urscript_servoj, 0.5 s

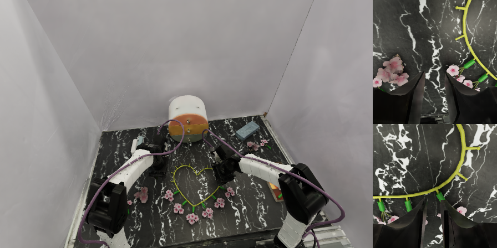R joints 27 101 65 -34 -6 11, 304 -122 51, 25 24 -94, 32 -94 -15, 22. L joints -21 104 81 -53 -3 -14, 335 171 96, 24 -4 -97, -14 -99 1, 28. Camera -93 58 892, 69 -4 -72, -8 -100 -3
servoj([0.4678, 1.7669, 1.1360, -0.5985, -0.1066, 0.2000]) # right
rq_move(192) # right
servoj([-0.3699, 1.8229, 1.4202, -0.9296, -0.0532, -0.2385]) # left
rq_move(173) # left

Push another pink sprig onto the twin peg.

servoj([0.4636, 1.8529, 1.2521, -0.7710, 0.0294, 0.6687]) # right
rq_move(193) # right
servoj([0.1256, 1.3501, 0.9592, -0.9265, 0.2027, 0.7767]) # left
rq_move(172) # left
